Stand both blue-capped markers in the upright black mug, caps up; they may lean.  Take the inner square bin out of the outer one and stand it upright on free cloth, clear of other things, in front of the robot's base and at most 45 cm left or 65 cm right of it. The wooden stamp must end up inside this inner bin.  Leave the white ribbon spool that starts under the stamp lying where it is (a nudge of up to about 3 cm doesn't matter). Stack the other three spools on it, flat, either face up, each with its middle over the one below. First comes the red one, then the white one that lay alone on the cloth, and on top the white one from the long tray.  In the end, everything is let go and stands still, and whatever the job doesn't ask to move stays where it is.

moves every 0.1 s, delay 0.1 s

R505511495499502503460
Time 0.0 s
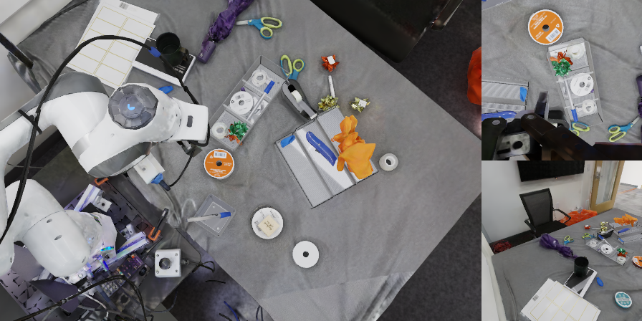C576 R466728324507598521439487578088e363667241

R511521490498503505460
R516532484496505508460
R520538480495506510463
R522541479494507510473
R523541478494507510483
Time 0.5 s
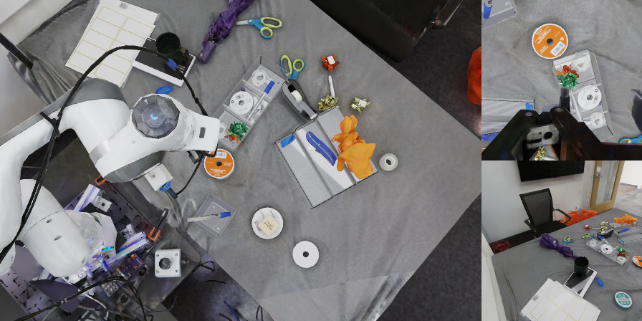C576 R468737320499598518444485581051e367665243

R523541478494506509492
R524540479494506509500
R524539479494505509500
R525538479493505509500
R527537479493505509500
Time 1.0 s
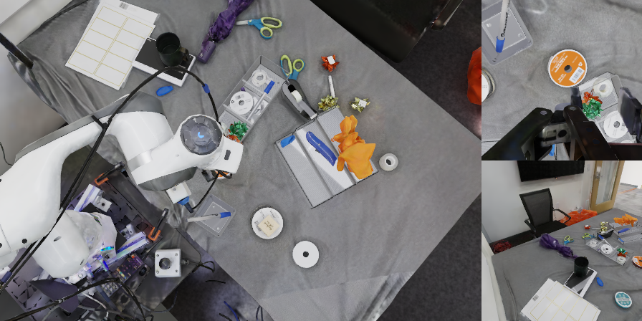C576 R473753311487599512454484587038e377660251

R528537479493505508500
R529537478493505508500
R528538478493505509500
R528538478493505509500
R529538479493505509500
